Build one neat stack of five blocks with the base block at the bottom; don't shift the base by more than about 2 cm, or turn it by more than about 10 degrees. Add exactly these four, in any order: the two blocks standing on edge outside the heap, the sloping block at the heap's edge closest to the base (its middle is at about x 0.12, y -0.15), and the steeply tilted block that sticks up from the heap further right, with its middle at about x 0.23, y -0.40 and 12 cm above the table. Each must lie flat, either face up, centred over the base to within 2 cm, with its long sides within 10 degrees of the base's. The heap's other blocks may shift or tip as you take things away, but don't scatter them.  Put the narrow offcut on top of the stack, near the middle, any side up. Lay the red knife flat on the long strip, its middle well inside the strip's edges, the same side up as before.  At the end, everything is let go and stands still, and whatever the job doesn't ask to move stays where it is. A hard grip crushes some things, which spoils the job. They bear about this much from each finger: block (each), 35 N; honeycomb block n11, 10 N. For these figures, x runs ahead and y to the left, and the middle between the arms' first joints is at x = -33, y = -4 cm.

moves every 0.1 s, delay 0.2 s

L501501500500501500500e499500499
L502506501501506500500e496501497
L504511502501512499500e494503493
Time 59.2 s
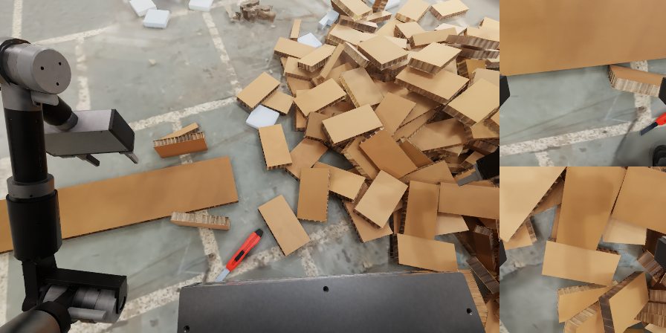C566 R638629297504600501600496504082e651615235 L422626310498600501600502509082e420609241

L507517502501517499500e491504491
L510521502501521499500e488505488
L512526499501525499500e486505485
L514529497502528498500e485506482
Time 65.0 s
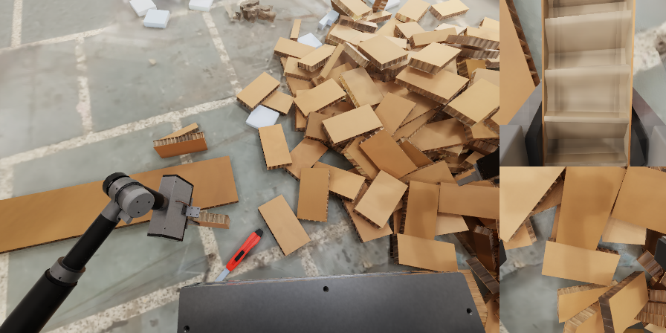C566 R638629297504600501600496504082e651615235 L463677285534594496490500401026e399615209

L500486501
L500488501
L500494501
hold
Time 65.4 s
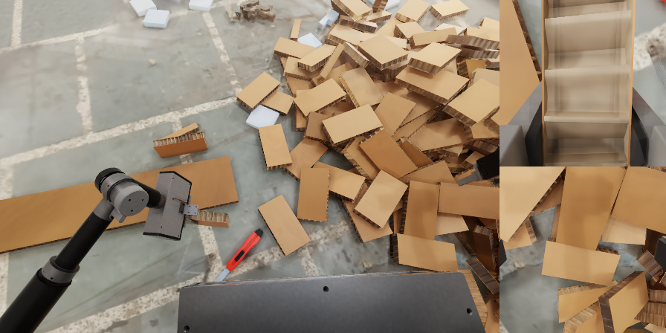C566 R638629297504600501600496504082e651615235 L463671286534594496490500401026e398614210

hold
hold
L504501501501502499500e500500500
L514503502502506496500e502500503
L529506503505511493500e504501506
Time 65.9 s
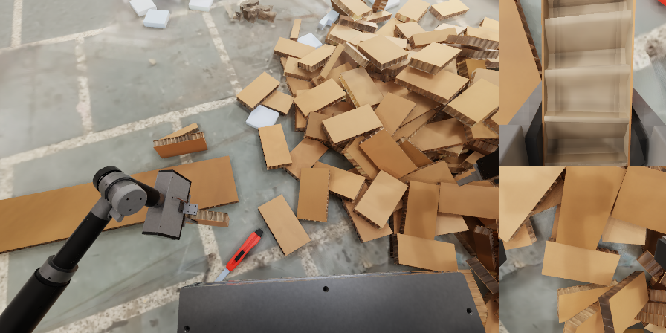C566 R638629297504600501600496504082e651615235 L463670286534594497489500401026e398614210

L542508503507515491500e506501508
L551509502509519489500e508501511
L558510502512521488500e509501513
L562510499513522487500e511501514
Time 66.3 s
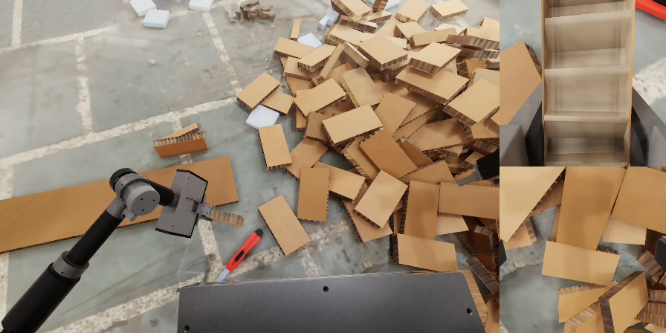C566 R638629297504600501600496504082e651615235 L479673289546589499468515406026e400614214

L564508497514523487500e512501515
L562507497516522487500e512500516
L559507495517520487500e511499515
L553506494516518489500e511499514
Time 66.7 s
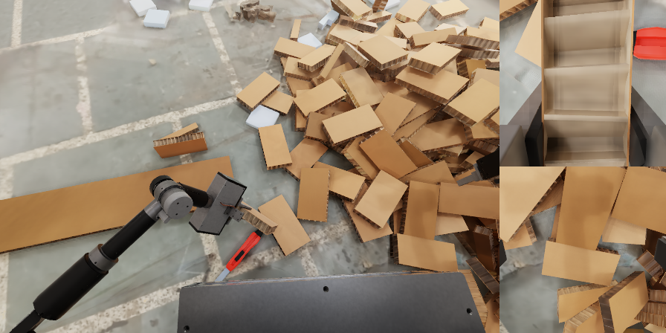C566 R638629297504600501600496504082e651615235 L507677290562579500445543428026e404614220

L546506493515516491500e511499513
L539504495515513492500e510499511
L530504495512510494500e507499509
L522503496509507495500e506499507
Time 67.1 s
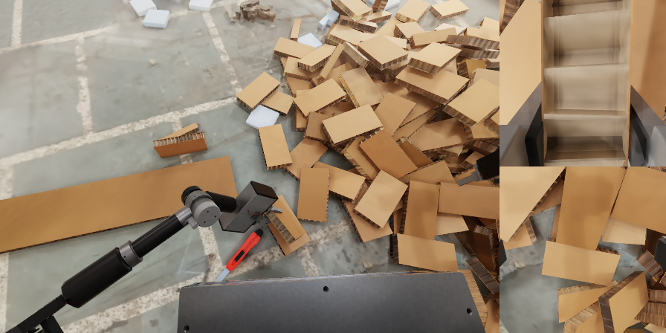C566 R638629297504600501600496504082e651615235 L527679289572569503439566456026e408614225

L512502498506504497500e503500504
L504501499e502500502
hold
hold
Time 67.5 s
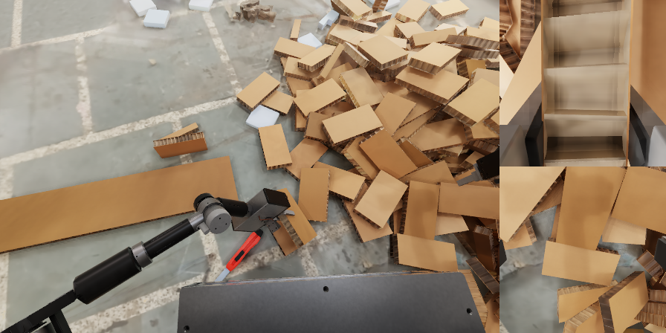C566 R638629297504600501600496504082e651615235 L533680288576565504439572466026e410614227

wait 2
L501506498499500501500
L501512497
L501512498498500501500e514508489
L500510499e515509486
L502508500
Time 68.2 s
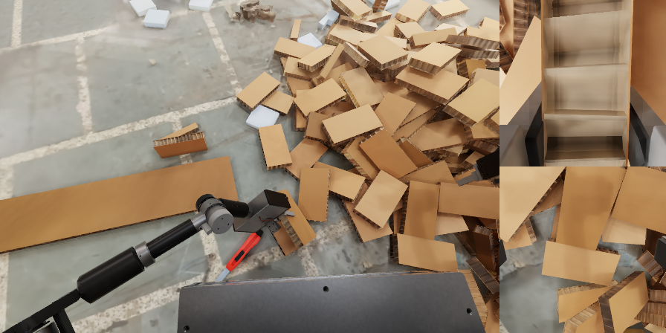C566 R638629297504600501600496504082e651615235 L533683287574567502438570466026e412615227

L501505500
L500502500
L498500499500500500523
L496500498500500500523
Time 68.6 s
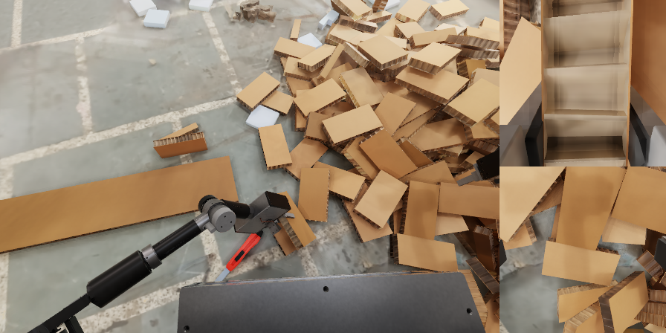C566 R638629297504600501600496504082e651615235 L534685287575566502438571466026e415617224

L492502496500500500520e500504488
L489503495500500500513e498504485
L493503496
L493503496
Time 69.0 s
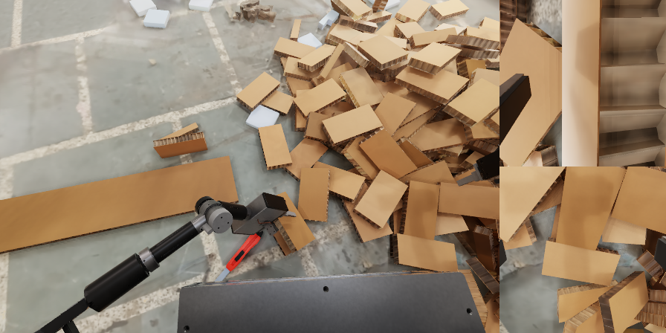C566 R638629297504600501600496504082e651615235 L531686286575567502438570466060e414617222

L490505495
L488506494
L489506494
L489503494
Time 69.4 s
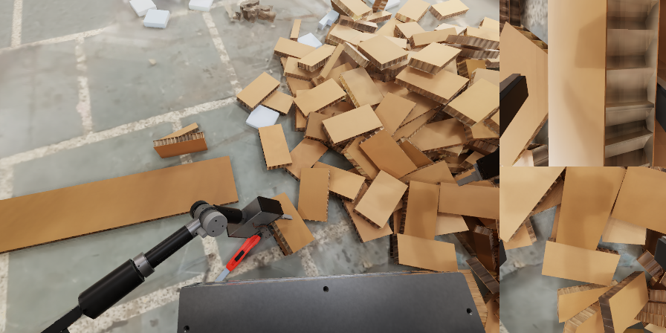C566 R638629297504600501600496504082e651615235 L528688283575566502438571466062e412617219

L489500495
L490500496
L492500496
L494494497
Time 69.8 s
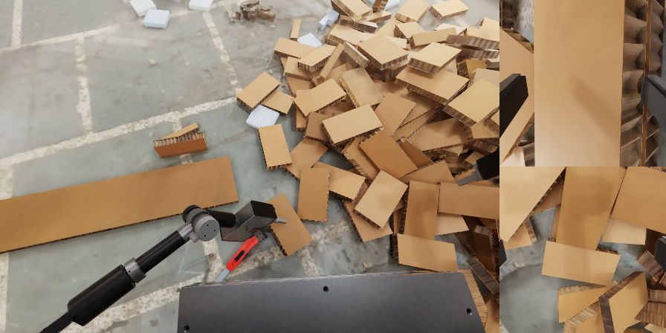C566 R638629297504600501600496504082e651615235 L524688281575566502438571465062e409617216

L495488498
L495487498
L495487497
L495487498
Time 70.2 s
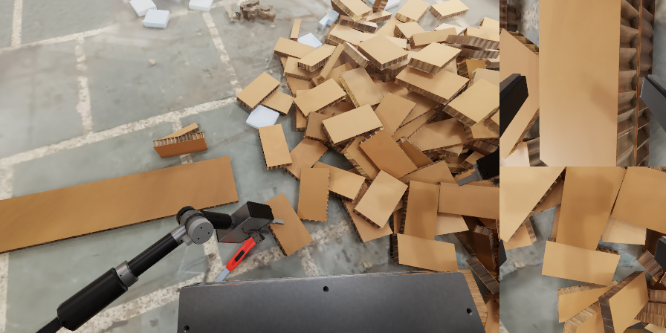C566 R638629297504600501600496504082e651615235 L522685280575566502438571466062e406616215

L496488498
L498494499
hold
hold
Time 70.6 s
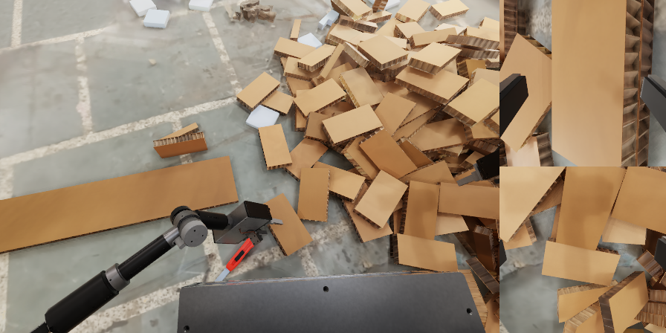C566 R638629297504600501600496504082e651615235 L520680279575566502438571466062e403616214

hold
L500502497500502502500e502500502
L502508491501508505500e508501507
L503515484503516509500e515502514
L501519479504523512500e522502520
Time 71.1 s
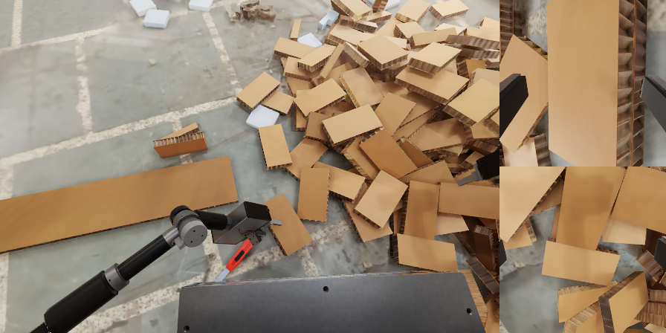C566 R638629297504600501600496504082e651615235 L519682277572569498434568469062e405616216

L496519478505528515500e527500525
L490517481505531518500e532499529
L484513486505533519500e535496531
L479506494505533519500e535494531
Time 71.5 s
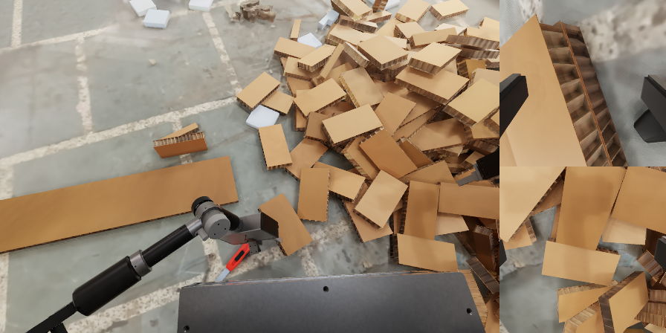C566 R638629297504600501600496504082e651615235 L517690268553583480416554498062e413616224

L475499502504531520500e534492530
L474493507503528519500e532491527
L477488511503523516500e526491522
L482488511502516512500e519492516
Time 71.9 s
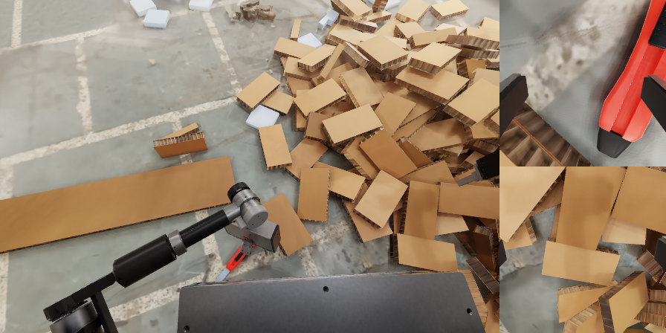C566 R638629297504600501600496504082e651615235 L505692265507594467415523547062e427613237

L491492507501509507500e512495510
L497497503500504502500e505498504
hold
hold
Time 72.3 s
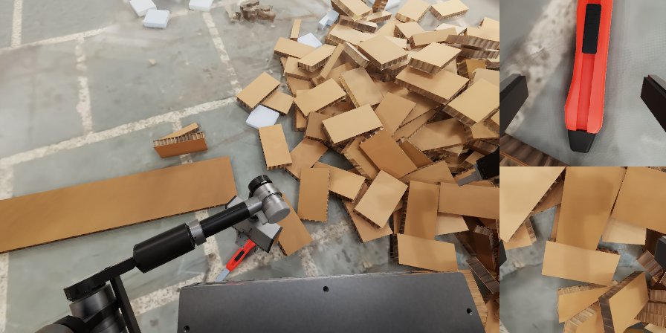C566 R638629297504600501600496504082e651615235 L500688268491595469421512560062e433611243

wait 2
L500506499500500500495
L500512499500500500495
L499513498500500501493e508508487
L499514497500501501494e510509484
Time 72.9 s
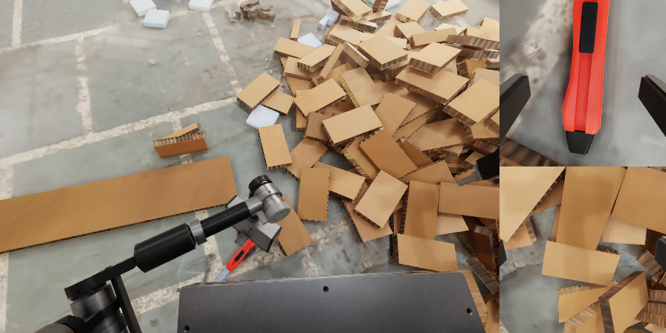C566 R638629297504600501600496504082e651615235 L500690268491595469422512561059e433611242

L501513496
L500512497500500500495
L499513497500500500495
L499514497
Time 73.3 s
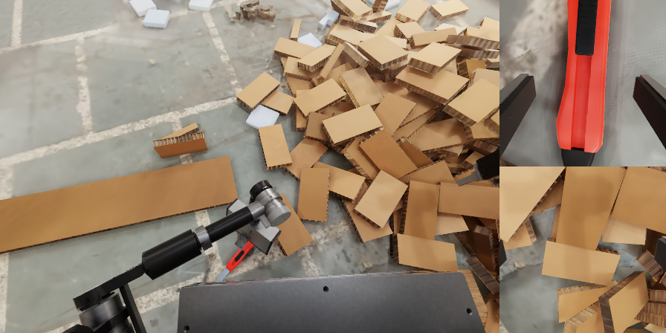C566 R638629297504600501600496504082e651615235 L499696267489595469422511561051e436613238

L499508498e504504491
L499507498e504505491
L500510497
L500507498500500500495
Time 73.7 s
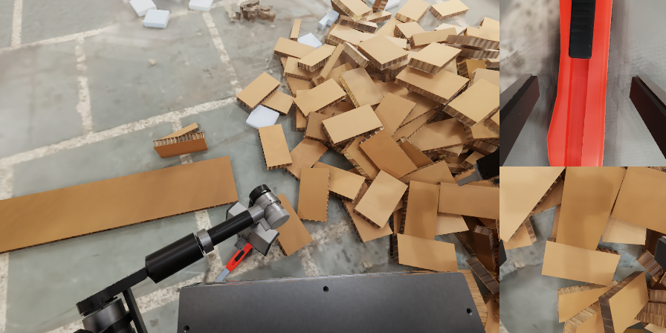C566 R638629297504600501600496504082e651615235 L499700267489595469422511562050e437614237

L500502499500500500495
L500500499500500500489
L500500500500500500489
L500500500500500500489
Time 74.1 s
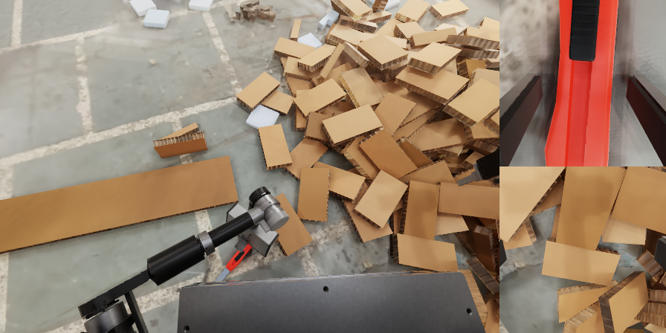C566 R638629297504600501600496504082e651615235 L499702266489595469422511562043e438615236

L500500500500500500489
L500500500500500500489
L500500500500500500495
L500500500500500500495
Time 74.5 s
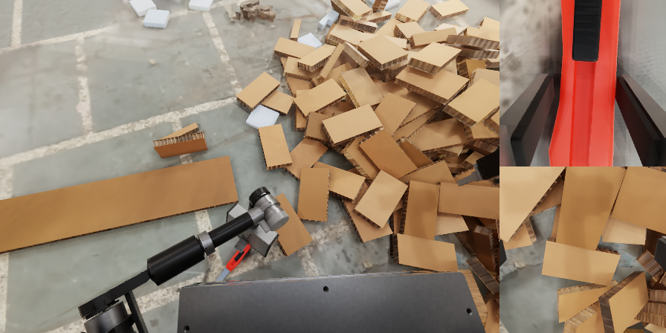C566 R638629297504600501600496504082e651615235 L499702266489595469422511562033e438615236

L496498503500500500495
L491496507500500500505
L493496506
L494494506
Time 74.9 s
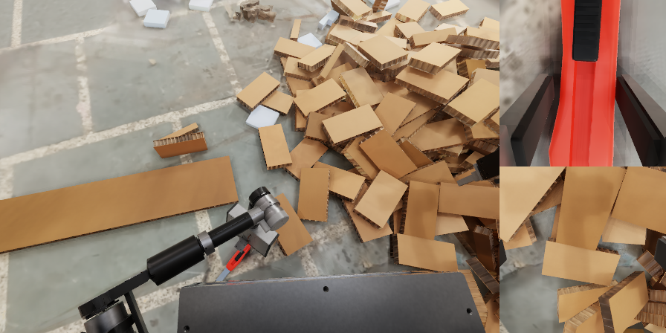C566 R638629297504600501600496504082e651615235 L498702267490595469422512562033e437614236

L494490506
L493489507
L494489506
L496488504
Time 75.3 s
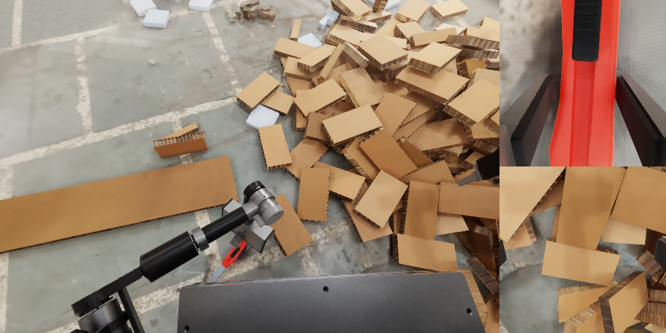C566 R638629297504600501600496504082e651615235 L495699269490595469422512562033e435614237

L498487502
L499486502
L500486502
L499486502
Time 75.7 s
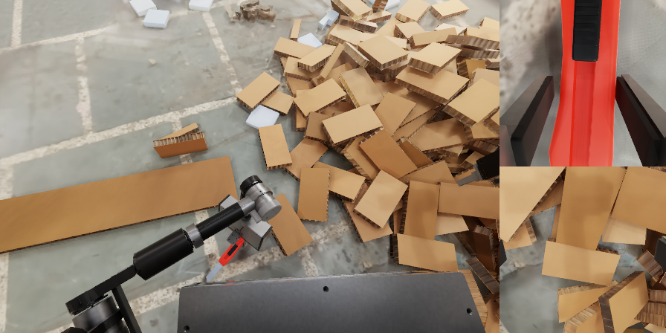C566 R638629297504600501600496504082e651615235 L494693270489594469422512562033e433613238

L499486501
L499491501
L500497500
hold
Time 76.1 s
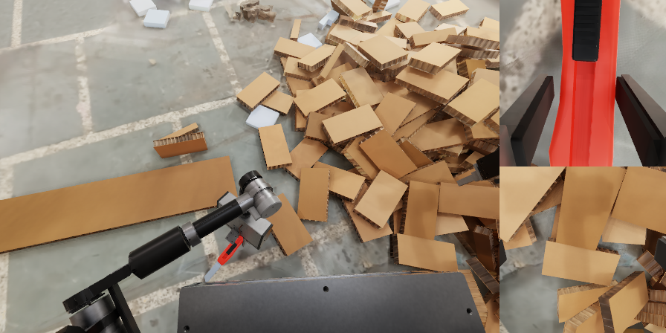C566 R638629297504600501600496504082e651615235 L493687271490595469422512562033e432613238

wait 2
L499501503500497500500e499500500
L494502511500489500500e496500499
L486503521501480500500e491500498
L478505530501471500500e486500496
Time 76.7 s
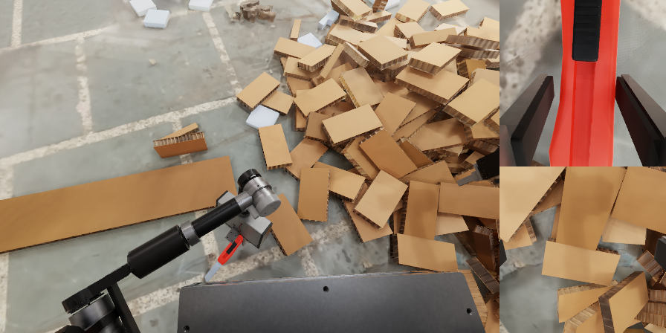C566 R638629297504600501600496504082e651615235 L493687272492595468418512556033e431613238

L470506538501463500500e483500495
L462506543501458501500e482500494
L454505547501454501500e480500493
L447504548501452500500e480500492
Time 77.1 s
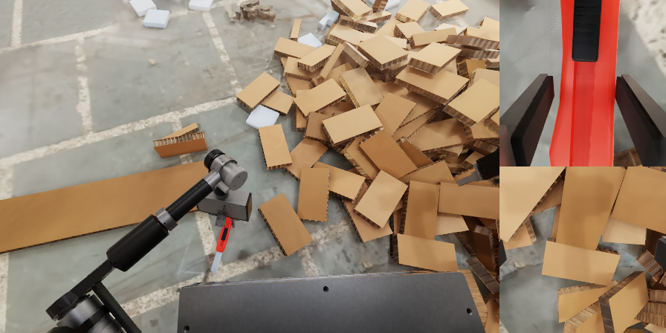C566 R638629297504600501600496504082e651615235 L482689285506595470402511515033e426613236

L440503546500452500500e480499491
L437501542500453500500e481499492
L437499538500456499500e483499492
L441499532500461498500e486499493
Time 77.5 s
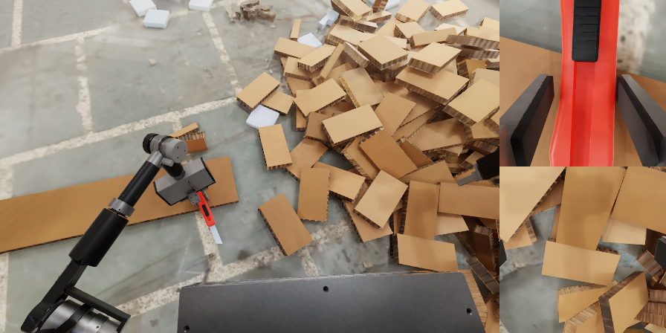C566 R638629297504600501600496504082e651615235 L455691306525595483421510439033e417613232

L449498525500468498500e489499494
L460498517500476499500e492499496
L476499509500486499500e495499497
L491499503500495499500e498500499
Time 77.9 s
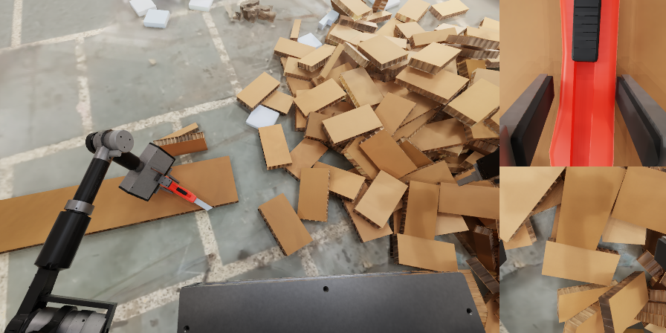C566 R638629297504600501600496504082e651615235 L434690317533595498459512409033e412613230

hold
hold
hold
hold
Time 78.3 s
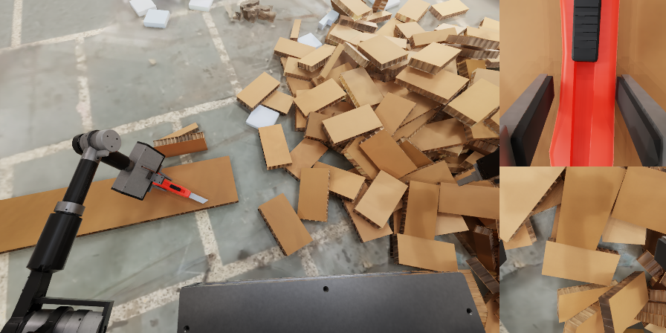C566 R638629297504600501600496504082e651615235 L431690317533594499463512408033e412613229

L500506499
L500512499
L499511499
L500509500
L500509500
L500505500
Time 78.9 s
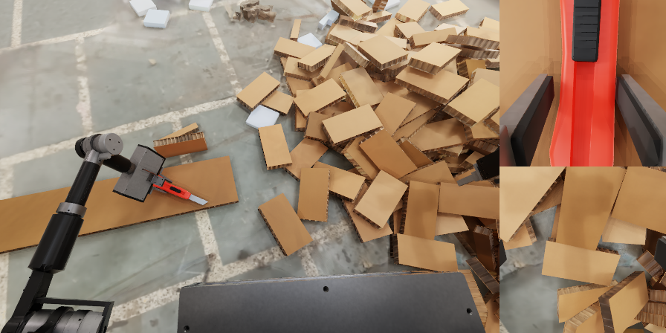C566 R638629297504600501600496504082e651615235 L431694317533594499464512407033e412613229

hold
L500500500500500501524
L500500500500500500524
L500500500500500500506
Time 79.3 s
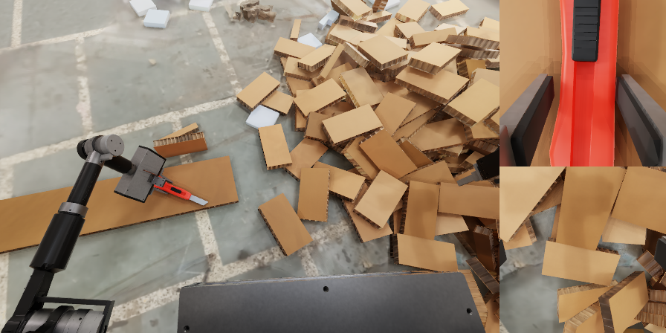C566 R638629297504600501600496504082e651615235 L430696317533594499464512407042e412612229

hold
hold
hold
L500494500500500500506
L500488500500500500506
